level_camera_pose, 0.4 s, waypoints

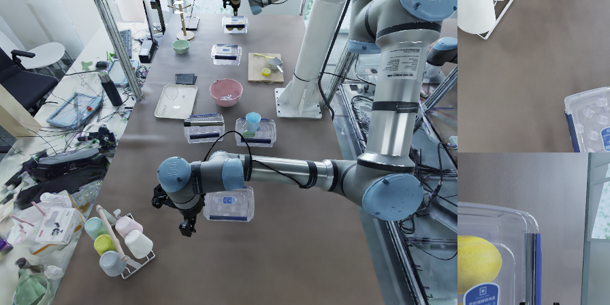R 51 893 2068, 0 79 61, -1 -61 79, 29. L -106 764 284, 6 100 3, 28 -5 96, 88. Camera 1015, 0 81 59, 100 0 0
R513723767500579561499439579029 L473691321506600503528495596088

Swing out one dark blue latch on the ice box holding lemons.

R512726767500579561499439579028
